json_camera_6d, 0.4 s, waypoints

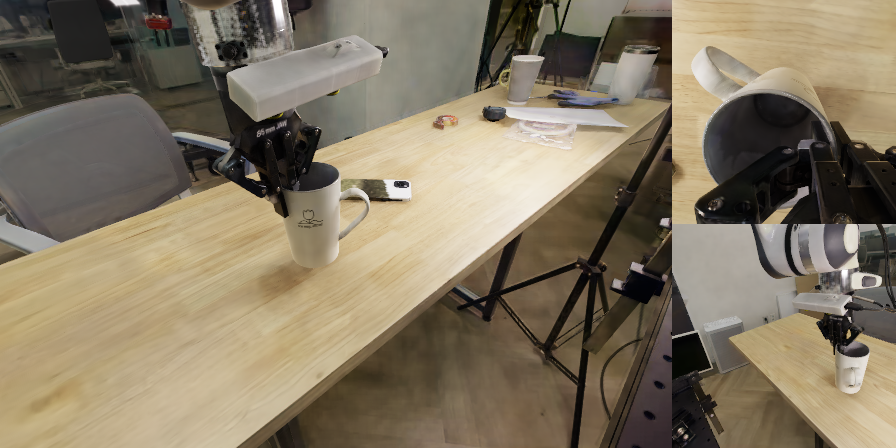R -64 -25 412, 11 78 62, -72 48 -49, 6. Camera 351, -5 -81 -58
{"arm": {"position": [-0.064, -0.025, 0.412], "rotation": [0.681, 0.394, -0.617, -0.724, 0.485, -0.491], "gripper": 0.006}}

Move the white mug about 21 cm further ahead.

{"arm": {"position": [-0.170, -0.096, 0.499], "rotation": [0.681, 0.397, -0.615, -0.725, 0.484, -0.490], "gripper": 0.000}}
